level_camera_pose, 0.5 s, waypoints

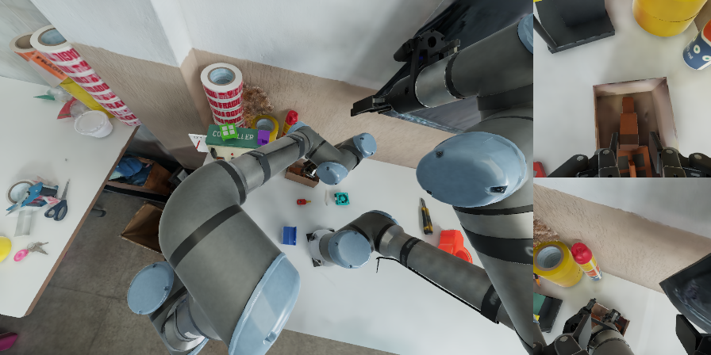R 318 337 359, -7 87 49, 99 -1 17, 87. L 234 669 336, -30 93 20, 41 -7 91, 36. Camera 762, 7 92 38, 100 -7 0
R579584340493587549599499517087 L559667334470593520541493591036

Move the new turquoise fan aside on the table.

L556659333485596525533481592036
